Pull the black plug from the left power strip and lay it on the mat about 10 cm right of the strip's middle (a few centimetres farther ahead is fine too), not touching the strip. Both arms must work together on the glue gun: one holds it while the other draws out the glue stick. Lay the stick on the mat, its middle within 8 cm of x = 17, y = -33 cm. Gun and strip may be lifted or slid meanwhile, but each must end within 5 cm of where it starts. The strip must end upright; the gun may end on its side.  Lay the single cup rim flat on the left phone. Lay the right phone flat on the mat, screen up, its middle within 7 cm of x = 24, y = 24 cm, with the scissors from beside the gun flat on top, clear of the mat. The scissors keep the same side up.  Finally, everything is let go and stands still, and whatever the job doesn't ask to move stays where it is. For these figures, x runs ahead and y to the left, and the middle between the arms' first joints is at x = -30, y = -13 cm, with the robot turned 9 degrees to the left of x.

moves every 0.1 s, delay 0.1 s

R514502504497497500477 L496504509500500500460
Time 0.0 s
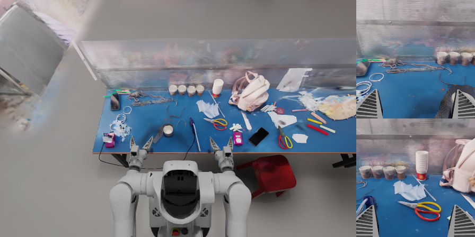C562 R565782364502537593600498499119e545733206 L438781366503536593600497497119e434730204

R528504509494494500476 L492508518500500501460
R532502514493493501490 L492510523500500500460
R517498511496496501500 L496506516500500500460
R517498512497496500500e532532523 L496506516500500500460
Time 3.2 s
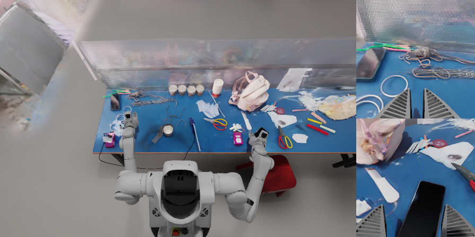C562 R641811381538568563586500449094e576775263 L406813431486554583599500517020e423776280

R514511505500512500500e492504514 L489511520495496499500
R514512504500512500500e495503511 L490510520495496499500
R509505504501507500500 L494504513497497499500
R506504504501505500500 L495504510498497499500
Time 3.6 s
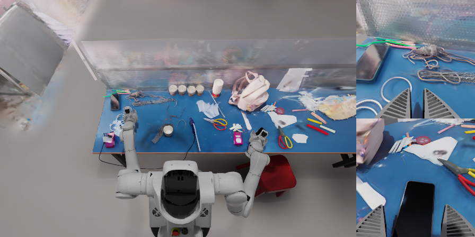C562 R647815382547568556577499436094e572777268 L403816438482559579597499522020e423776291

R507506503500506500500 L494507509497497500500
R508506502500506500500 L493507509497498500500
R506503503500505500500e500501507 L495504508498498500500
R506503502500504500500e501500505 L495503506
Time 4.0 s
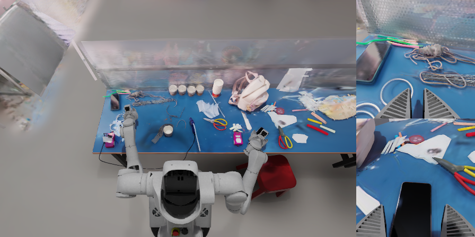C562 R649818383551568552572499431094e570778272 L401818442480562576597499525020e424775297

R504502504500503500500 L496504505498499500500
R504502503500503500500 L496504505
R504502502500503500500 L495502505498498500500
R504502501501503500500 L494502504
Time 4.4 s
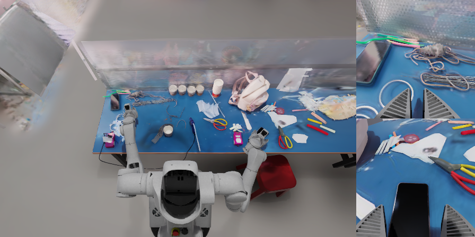C562 R651819383553568550569499428094e570778274 L400819444480563575596500526020e424774301

R503501502 L496502503
R502501501 L497502501
L497501500
Re497501505 L497500500
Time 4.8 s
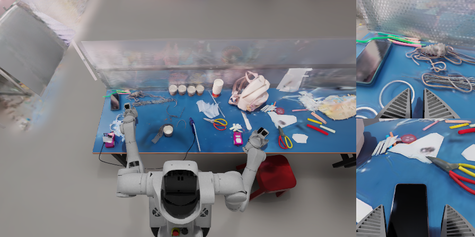C562 R652820383554568549567500426094e569778274 L400820445479564574596500527020e424773303

Re497501505 L497500500
L497500500
R501498500 L498500500
hold
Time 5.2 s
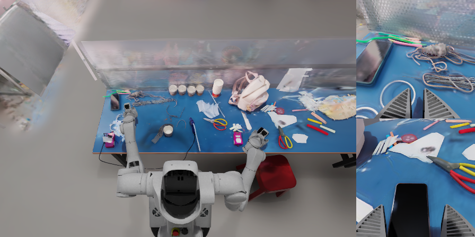C562 R652820384554568549567500426094e568778275 L399820445479564574596500528020e424773303

hold
hold
hold
hold
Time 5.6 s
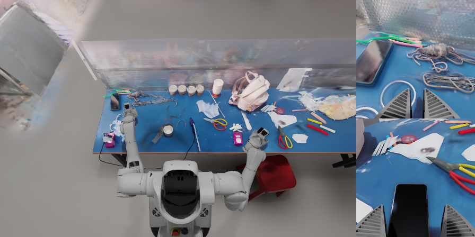C562 R652819384554568549567500426094e568778275 L399820445479564574596500528020e424773303

R501502501499501500500 L499501502
R501504502 L499503503
R500507503 L498504503
R499507503 L499504503
R500506503 L499504504
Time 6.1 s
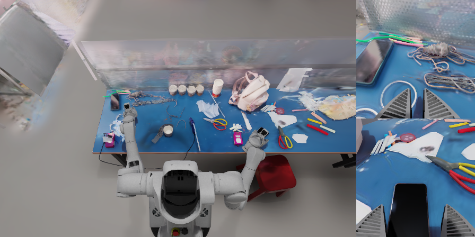C562 R652821384555568548567499425094e568778276 L398822446478564574596500528020e424773303

R500506503 L499504504
R500506503 L500504504
R500506503 L500504504
R500506503 L500505504
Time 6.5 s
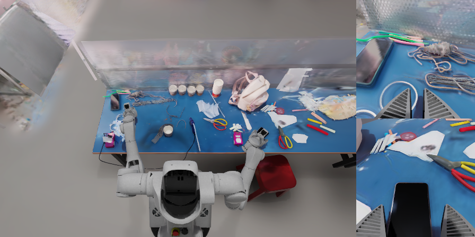C562 R653823385555568548567499425094e568778277 L397824447478564574596500528020e424772304

R500506503e495501503 L500505504
R500506503e494501503 L500504504
R498507503 L500504505
R499507503 L500504505
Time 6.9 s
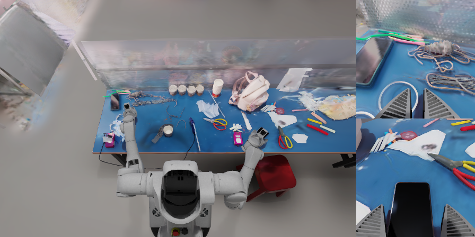C562 R653825386555568548567499425094e567778277 L397826449478564574596500528020e423772305

R499506504 L501504504
R500506504 L501504504
R500506504 L501504504
R500504503 L501503504
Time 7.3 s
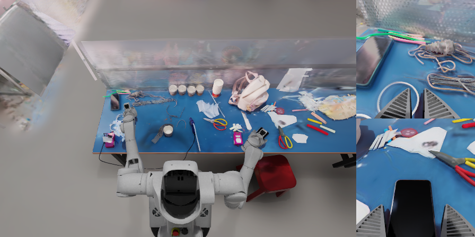C562 R653827387555568548567499425094e567778278 L396827450478564574596500528020e423772306

R500502502 L502502502
R500502501 L503501501
R499502501 L503501501
R499503501e495501501 L503502501
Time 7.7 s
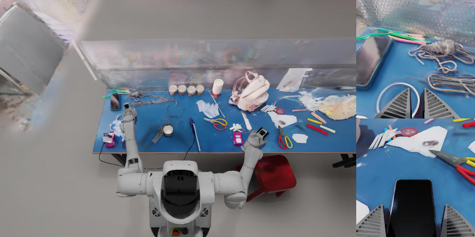C562 R653828387555568548567499425094e567778278 L396828450478564574596500528020e423771306

R499503500e495501501 L503503500
R498504500 L502502500
R500503500 L501503500
R500503500 L501504500
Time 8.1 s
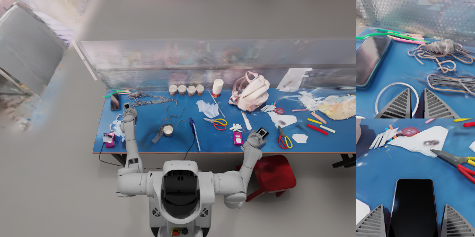C562 R653828388555568548567499426094e566778278 L396828451478564574596500528020e423771306

R500503500 L501504500
R500503500 L501503500
R500503500 L502503499
R499504500 L502503499
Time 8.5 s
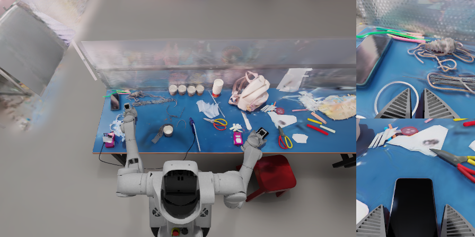C562 R653829388555568548567499425094e566778278 L396829451478564574596500528020e423771306

R499504500 L501503499
R499504500 L501504499
R499505499 L502504499
R500500500 L500500500
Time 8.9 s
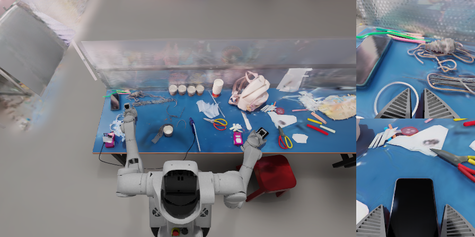C562 R653829388555568549567499425094e566778278 L396829451478563574596500528020e423771306

hold
hold
hold
R500502500 L501502499
